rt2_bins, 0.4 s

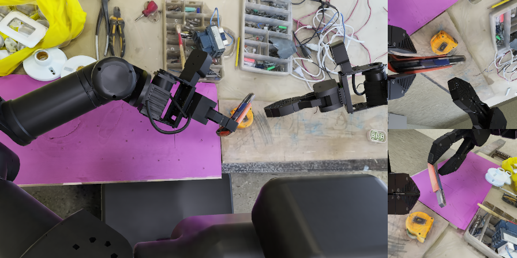R 290 -188 168, -16 75 -64, 52 -49 -70, 0. L 257 -64 164, -17 -76 -63, -49 -49 72, 36. Camera 149 199 853, 13 -24 -96, -4 -97 24

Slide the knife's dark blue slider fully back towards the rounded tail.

0 113 105 119 108 91 172 255 116 108 114 159 98 85 255
